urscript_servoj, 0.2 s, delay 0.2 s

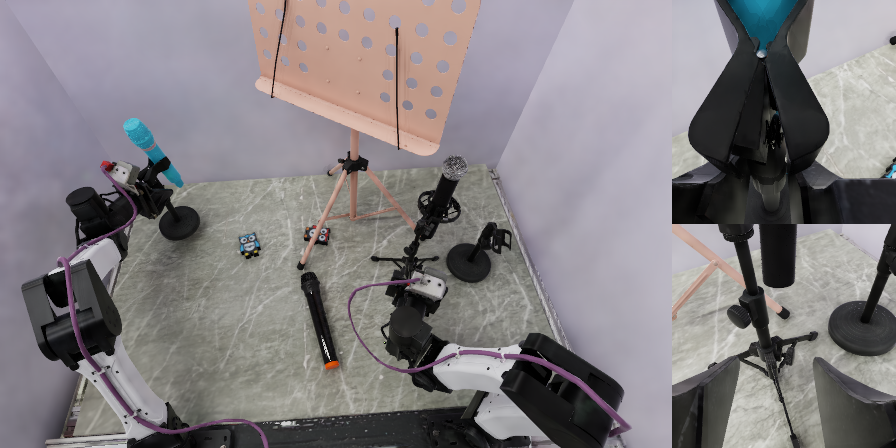R joints 47 79 16 59 70 9, 298 -213 157, 92 -38 -2, -38 -92 -8, 56. L joints 21 120 80 29 50 8, 567 387 186, 87 -48 -10, -49 -87 0, 24. Camera -84 -25 924, 57 -2 -82, -6 -100 -2
servoj([0.8251, 1.3838, 0.2813, 1.0228, 1.2182, 0.1538]) # right
rq_move(90) # right
servoj([0.3632, 2.0889, 1.4005, 0.5143, 0.8662, 0.1459]) # left
rq_move(183) # left

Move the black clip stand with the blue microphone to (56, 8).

servoj([0.6286, 1.4689, 0.2478, 0.9980, 1.1861, 0.2350]) # right
rq_move(108) # right
servoj([0.3739, 2.1340, 1.3787, 0.6233, 0.8592, 0.1511]) # left
rq_move(255) # left
